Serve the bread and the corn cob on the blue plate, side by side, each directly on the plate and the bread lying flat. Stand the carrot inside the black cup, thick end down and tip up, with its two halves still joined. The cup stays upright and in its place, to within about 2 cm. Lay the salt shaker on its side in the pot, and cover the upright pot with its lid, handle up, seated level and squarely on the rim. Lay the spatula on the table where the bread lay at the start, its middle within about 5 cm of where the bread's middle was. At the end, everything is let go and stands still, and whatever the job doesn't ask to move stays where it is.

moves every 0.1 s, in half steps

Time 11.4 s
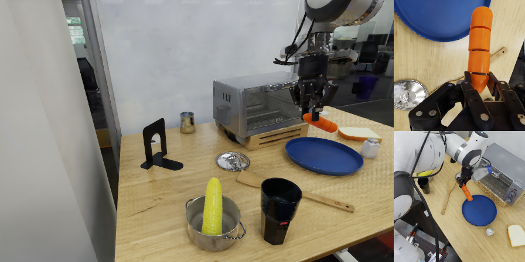C525 R579559388501597475543477413031e639449311

R446438435472472536490
R443442434472472536490
R441444433472472536490
R440448431472474536490
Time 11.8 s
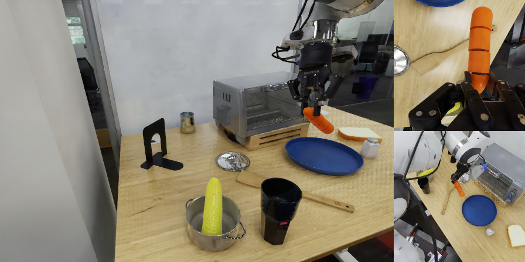C525 R574553379491593463556474421031e640448309

R438450430470474537490
R438454430470474537490
R438456430472472538490
R435460428472472538490
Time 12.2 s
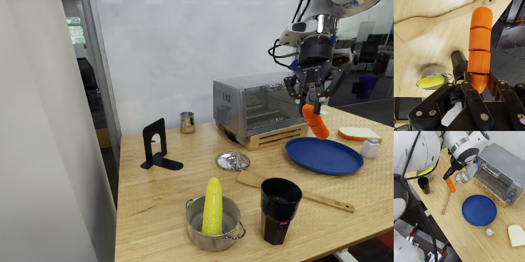C525 R565546366481583448570474434031e641448308

R434464426472472538490
R434468426472474538490
R433472427472474538490
R432480425470474539490
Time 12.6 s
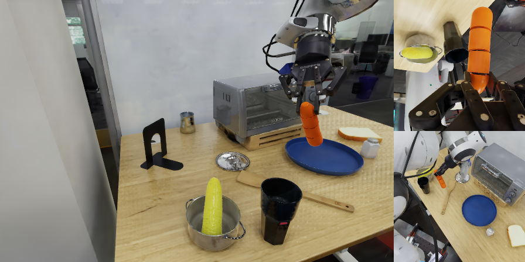C525 R559542355476574437580478444031e640448308

R431484423470472539490
R431490423470472537490
R433494427472474536490
R446494448478482528490
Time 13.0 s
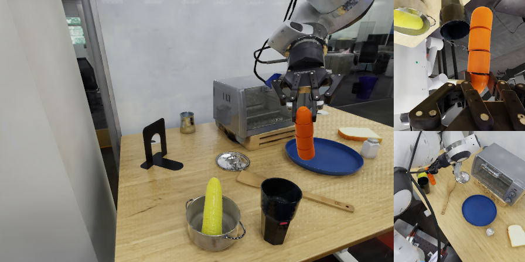C525 R550541342475560424590486458031e637449310

R451496457479484528490
R456496462481486527490
R457494463481486525490
R461496470484488522490
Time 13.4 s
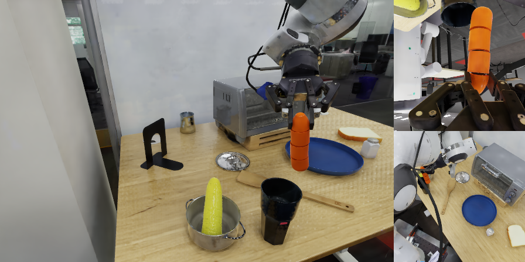C525 R546541335475552419593491465031e634450313

R465496476485490519490
R467496481487490519490
R467494483487492517490
R468494485488492516490
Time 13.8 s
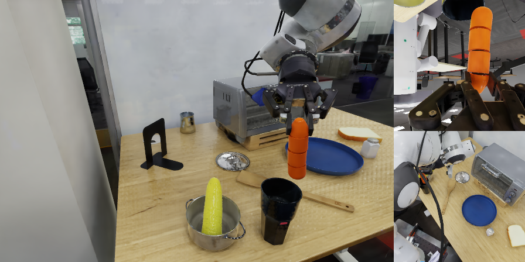C525 R544542332476548416595494469031e632451314

R470494491490494514490
R470494493490494516490
R470494493490494516490
R471492495490494514490
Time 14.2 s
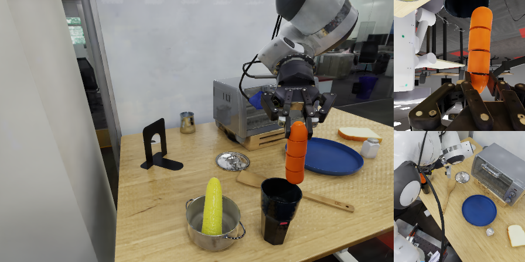C525 R543543330476546414596496471031e631452315

R473492496490494514490
R475490500491496511490
R475490502493498511490
R476488503493498511490
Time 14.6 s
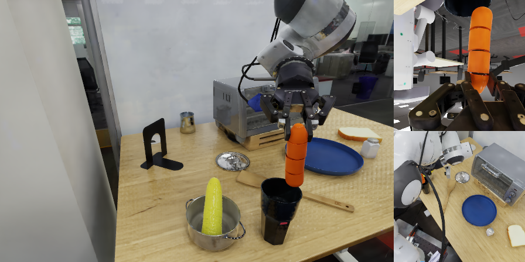C525 R543543329476544414596497472031e631452316

R476488503493498511490
R480492504494498508490
R487496504496498506490
R493500504
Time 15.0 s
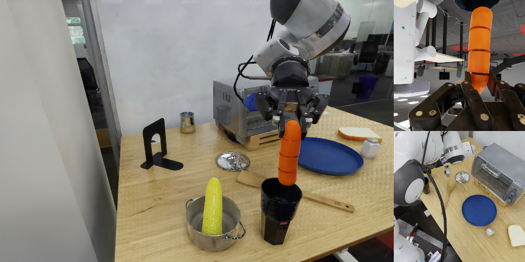C525 R540542329475541412596500473031e629453317

hold
hold
R503496501
R504496499
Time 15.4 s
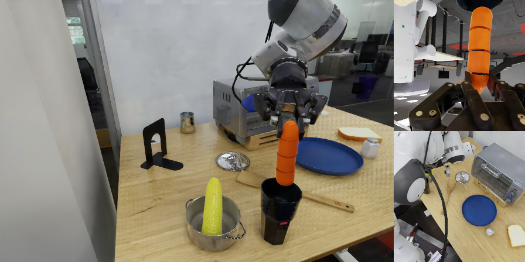C525 R539543330476540412596500473031e628454318

R504496499
R504498499
hold
hold
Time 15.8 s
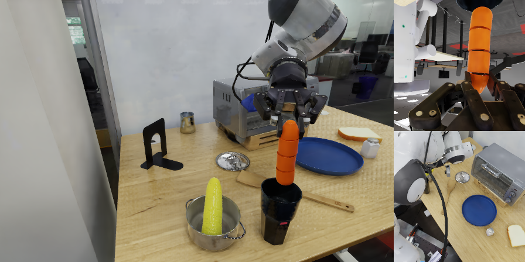C525 R540542330475540412596500473031e629454318

R503498497
R503498497
R503498497
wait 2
R503502497
R503502497
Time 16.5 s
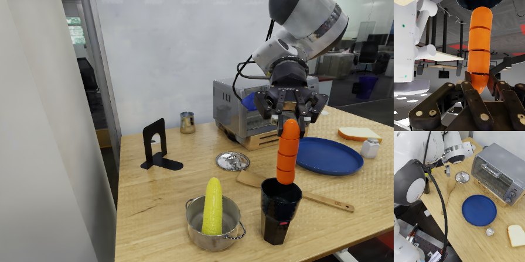C525 R540542330475540412596501473031e629453318

hold
hold
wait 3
R499510503501500502490
R499520503500498506490
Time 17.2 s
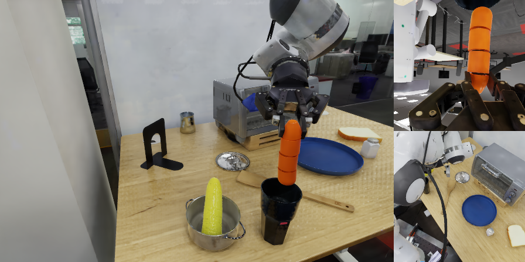C525 R540542329475540412596500473031e629453318

R499542503499498509490
R497564503499496509490
R494582506499498509490
R492594507500498506490
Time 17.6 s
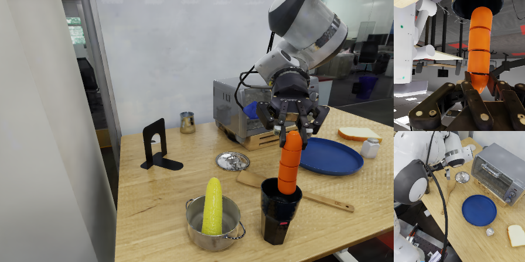C525 R541549329475539411597502474031e628455320

R490596507
R489592506
R489570506
R490562503
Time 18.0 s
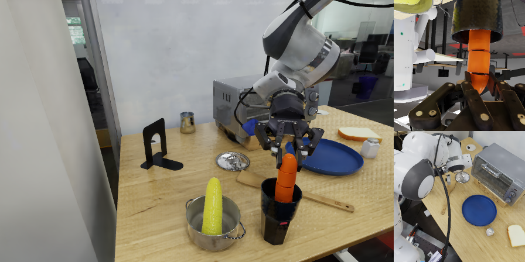C525 R541560329475538411596503474031e624458325

R491556505
R491554505
R491548505
R491546505
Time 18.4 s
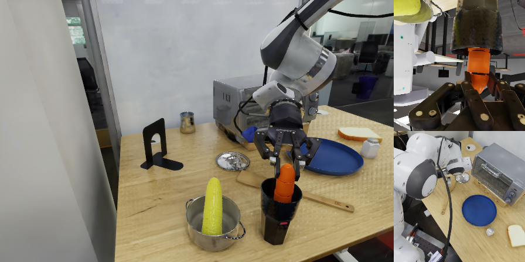C525 R541565329474538411596503473031e622460327

R491542505
R491540505
R491538505
R491532505
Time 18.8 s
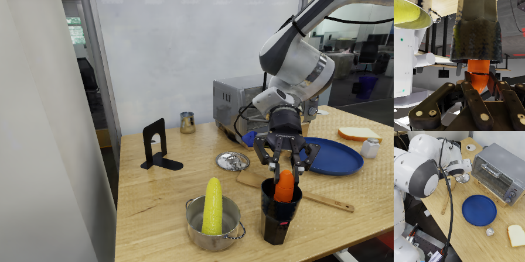C525 R541568329474538411596503473031e621461328

R490532503e493518523
R491532505e493518525
R491528505
R498526507
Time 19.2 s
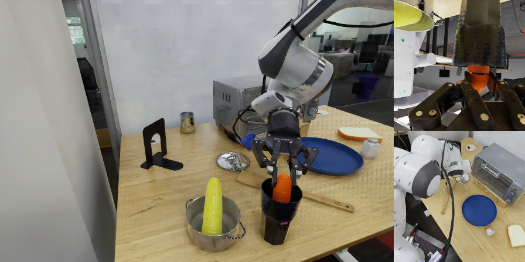C525 R540570329473538411596503473031e621462329

R498524507
R498522507503494501490
R498520507503494501490
R498520507504494501490
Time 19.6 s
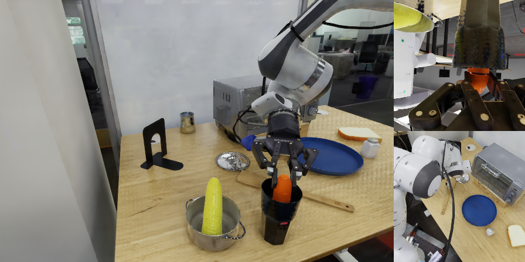C525 R540570329474538411596503473031e621462330

R498518507
R498512507
R497506505
R499502503
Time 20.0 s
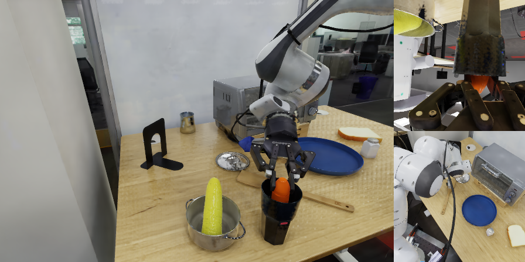C525 R540572330475539411597504475031e620463331

hold
hold
hold
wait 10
R502498499500500500514
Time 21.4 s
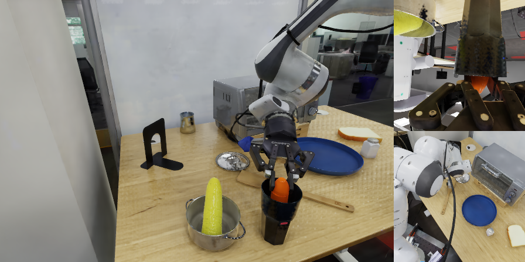C525 R540573330475539411597504475031e620464331

R502498499500500500511
R502498499500500500511
R502498499500500500505
hold
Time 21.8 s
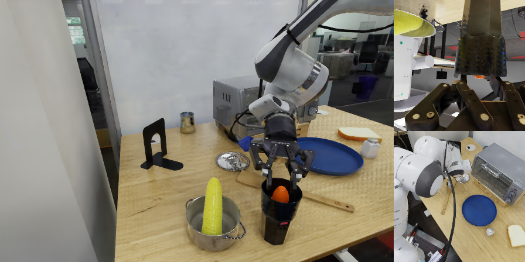C525 R540573330475539411597504475042e620464331

hold
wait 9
R501496502
R501494504
R503484510
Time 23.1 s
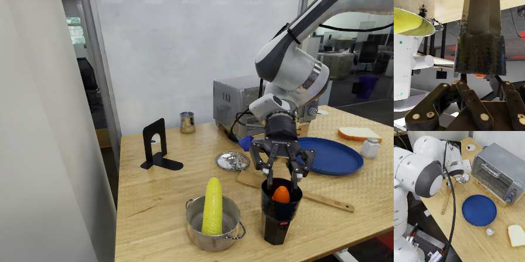C525 R540572330476539411597504475042e621463331

R505476515
R504464526
R505456534503502497500
R493458538511502494500
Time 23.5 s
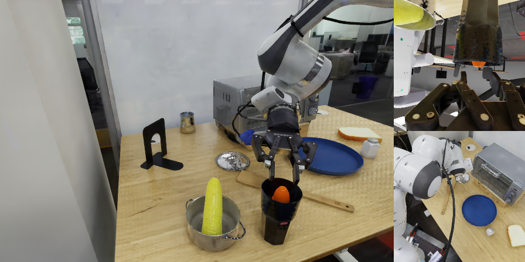C525 R541568332475540412597505475042e622462329

R484460536518502492500
R469474527529502486517
R454490519539504483517
R440506509548504480514
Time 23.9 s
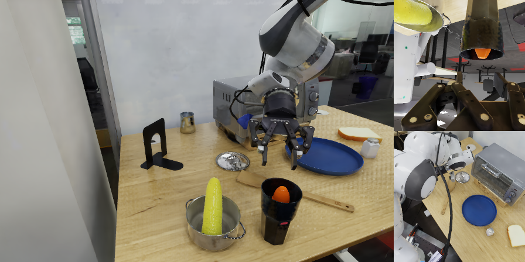C525 R540563336476549416597505475053e624458326

R431514501555504480506
R430520499557506480500
R432522499557508482500
R437524501555508482500
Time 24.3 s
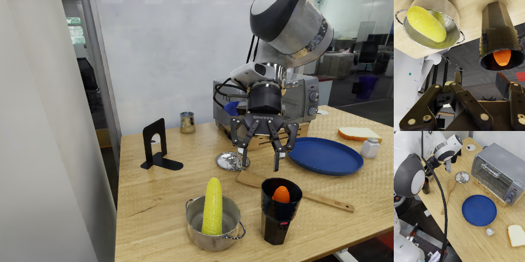C525 R529565336482575436597502476059e623455317

R440526502555508482500
R440528504553508483500
R440530502553510483500
R438532503554510485500
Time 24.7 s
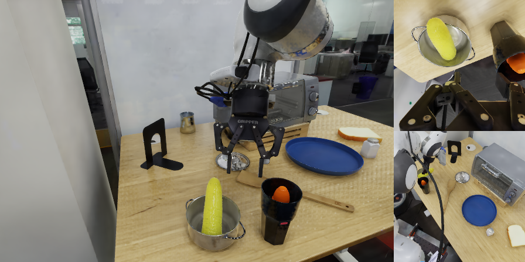C525 R522569336489589457597500475059e622454312

R437532501554510485500
R437536501555508487500
R435540502553508487500
R438548503551508488500
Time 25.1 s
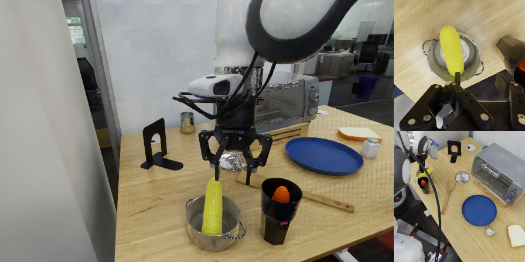C525 R516573336498599488597499474059e618454307

R441550506545510490500
R444544508536510493500
R448540508528508495500
R452534509524506497500
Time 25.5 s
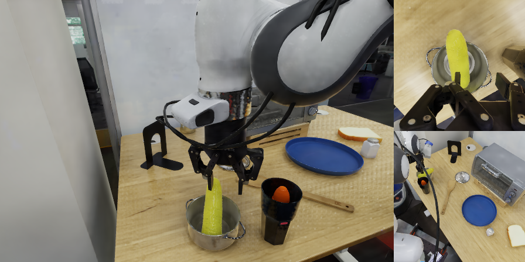C525 R513577336504600507596498472059e613456306

R456532508522506497500
R458530505520506498500
R463524501513506500500
R465524501513506500500
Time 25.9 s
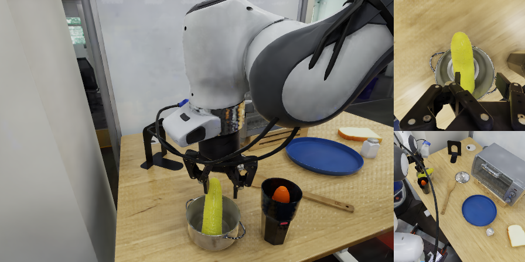C525 R511580337507598516596498471059e610458305

R467524502515506500500
R469522502513504500500
R470522497510504499500
R472518498506504500500
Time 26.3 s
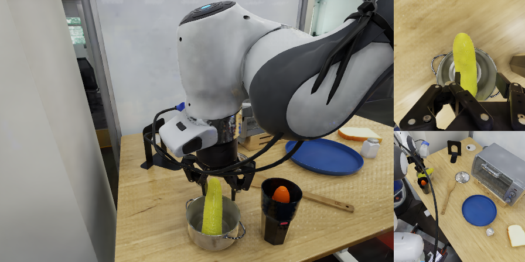C525 R510582337508597521596499471059e608459304

R475514500
R477512499
R477512499
R476512497
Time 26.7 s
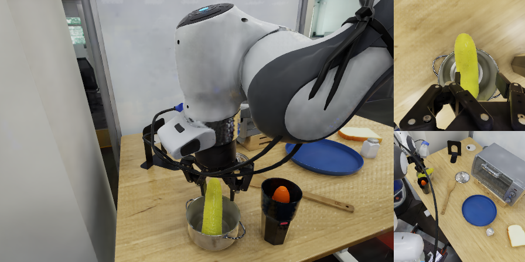C525 R509582338508597522595499470059e607460304

R478512497
R484510497
R492504501
hold
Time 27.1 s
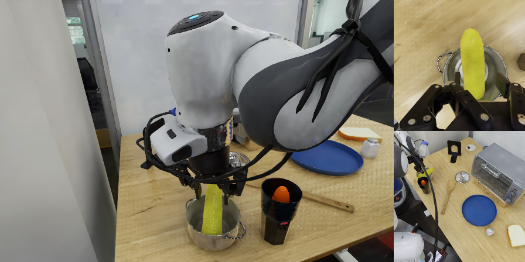C525 R507584337508597523595500469059e605461304

R503496501
R504496501
R504496499
R504498499
R504498499
R504498499
R504498499
R504498499
R504498499
R504498499
R504498499
R504498499
R504498499
R504498499
R504500499
R504500499
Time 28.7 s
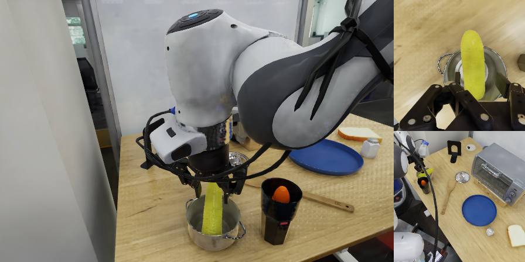C525 R507583337508597523595500469059e605461304

hold
hold
hold
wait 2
R498502501498492501500
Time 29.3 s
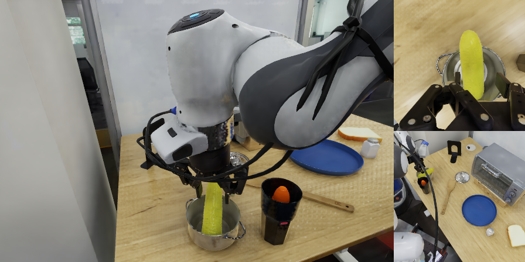C525 R507583337508597523595500469059e605461304

R498502501498486501500
R497506503498474501500
R496512506499464503500
R494530508499468503500
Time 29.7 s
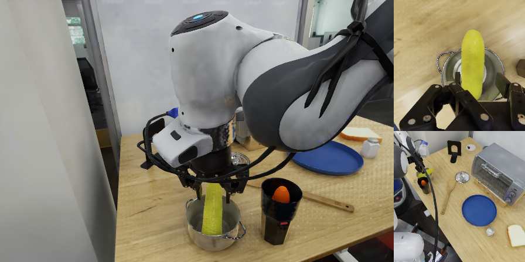C525 R507584338506597524598498480059e605461304

R497542509499478503500
R496544508499486503500
R492546507497492503500
R487544506497494503500
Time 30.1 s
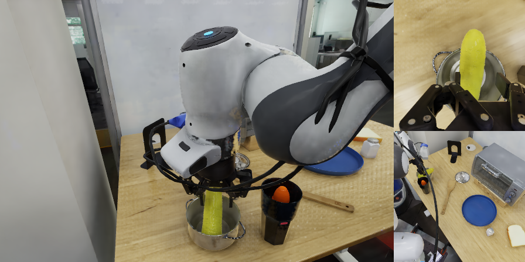C525 R509589338505597524599498486059e605462305

R485542507497496505500
R484538509499496504500
R484532509
R486532509
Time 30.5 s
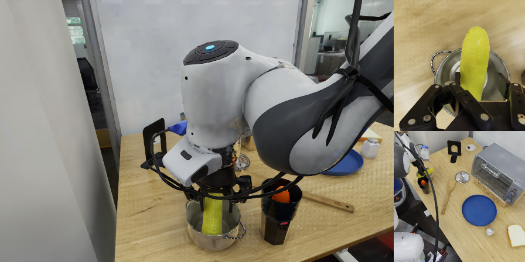C525 R509592338505597524599498487059e603463306

R486530509
R486530509
R486526509
R486522509
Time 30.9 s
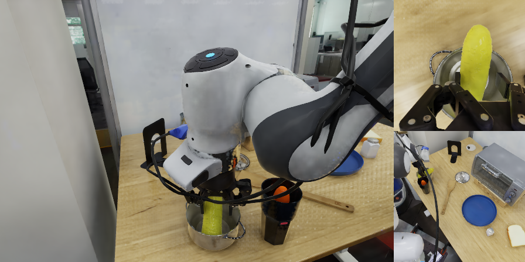C525 R509594338505597524599498488059e602464306

R486518509
R484516509
R488512508
R489508506
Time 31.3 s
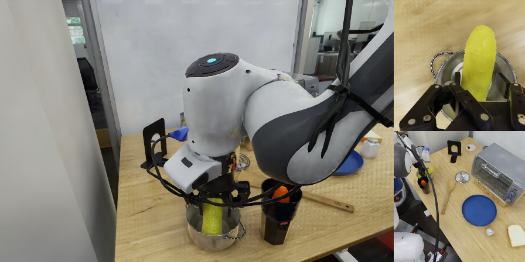C525 R508596339503597524599500488059e601465307

R490504503500500500460
R492500502500500500460
R494498502500500500460
R498498501500500500460
